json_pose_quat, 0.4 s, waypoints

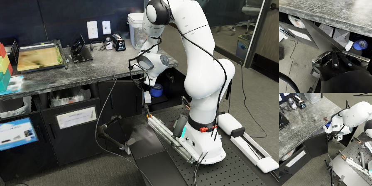R 578 125 326, 58 30 -76, 46 -89 0, 0. Camera -589 482 1097, 78 -25 -57, -30 -95 0
{"arm": {"position": [0.578, 0.125, 0.326], "rotation": [0.082, -0.911, -0.222, -0.338], "gripper": 0.000}}

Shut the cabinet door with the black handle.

{"arm": {"position": [0.666, 0.109, 0.304], "rotation": [0.053, -0.924, -0.143, -0.352]}}
